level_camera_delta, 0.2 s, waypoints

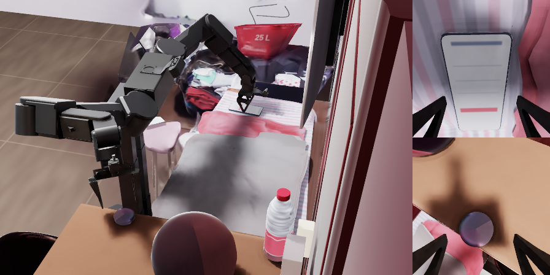R -225 948 978, 19 76 -62, -96 0 -28, 84. L 200 1447 2169, -1 100 -1, -36 -1 -93, 89. Base. Camera 1478, 0 61 80, 100 0 0

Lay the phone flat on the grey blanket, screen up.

R506508490500499501499 L494508507501498501499 B500500500
